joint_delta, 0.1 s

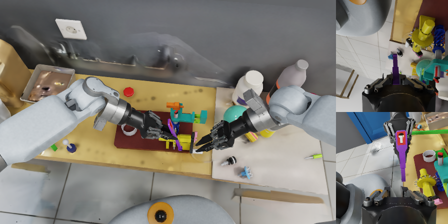R joints 51 14 -114 107 71 -13 -51, 342 -163 195, -3 80 -60, 89 -24 -38, 24. L joints -18 -55 71 -87 113 -17 -56, 390 -97 211, -35 -77 -53, 93 -24 -26, 15. Camera 84 -4 991, 45 -10 -89, -23 -97 0

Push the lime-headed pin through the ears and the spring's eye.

R516519501470480479454507 L473473493506513480513485
